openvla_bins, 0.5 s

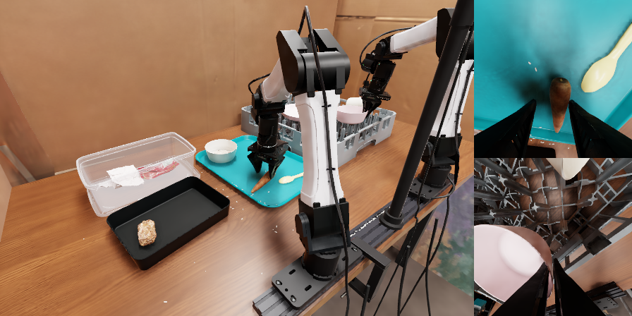R 507 -173 978, -11 83 54, 97 22 -14, 4. L 91 46 799, 0 85 52, 79 32 -52, 49. Camera 475, -1 -87 -50

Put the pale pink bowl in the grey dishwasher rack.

128 129 129 127 128 129 0 128 130 129 129 128 128 136
